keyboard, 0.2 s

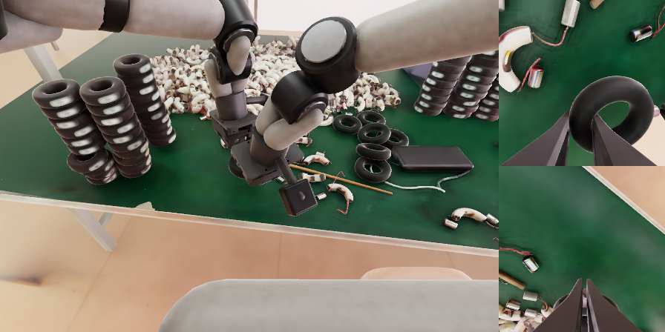R 21 353 305, -9 98 20, -88 1 -47, 3. L -21 358 379, 12 97 -20, 46 -23 -86, 18. Base. Camera 407, 0 72 69, 100 0 0

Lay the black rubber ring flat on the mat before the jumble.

R> a3 w6 L> x7
